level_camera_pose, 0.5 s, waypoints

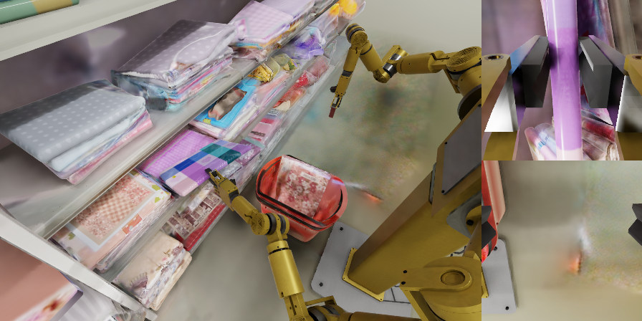R 498 755 1030, 2 100 1, 54 -2 84, 91. L -131 758 608, -50 37 78, 20 93 -31, 21. Camera 1337, 0 74 67, 100 0 0
R624689508502600501554498584091 L467689402450537578520593469021

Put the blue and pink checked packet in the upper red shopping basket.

L480674393448540576518592465000
